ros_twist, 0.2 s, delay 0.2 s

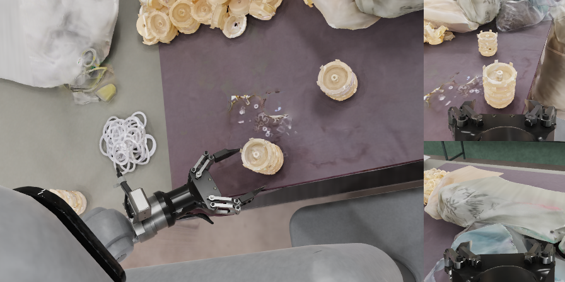R 293 -454 224, 75 29 -59, 35 -94 -2, 88. L 254 123 34, 33 -75 -57, -91 -41 1, 87. Camera 79 -221 848, 26 44 -86, -12 -87 -48

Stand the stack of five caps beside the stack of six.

right_twist: {linear: {x: 0.000, y: 0.000, z: 0.000}, angular: {x: 0.00, y: 0.00, z: 0.00}}
right_gripper: {position: 0.088}
left_twist: {linear: {x: 0.011, y: -0.022, z: -0.018}, angular: {x: 0.00, y: 0.00, z: 0.00}}
left_gripper: {position: 0.088}
